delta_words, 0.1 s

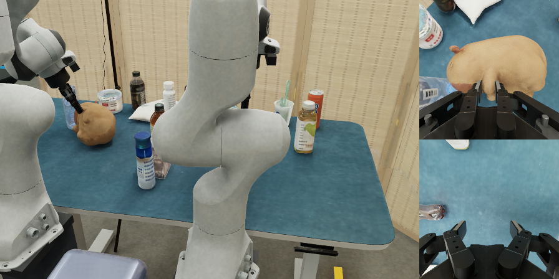R 105 484 1105, -2 100 4, -5 4 -100, 70. L -467 586 1282, 33 93 18, 47 0 -88, 21. Camera 713, 0 49 87, 100 0 0

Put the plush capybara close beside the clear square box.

R right 86 up 1 away 36 tipnear 2 cw 11 tipright 1 L right 3 up 27 near 1 tipaway 0 close 20
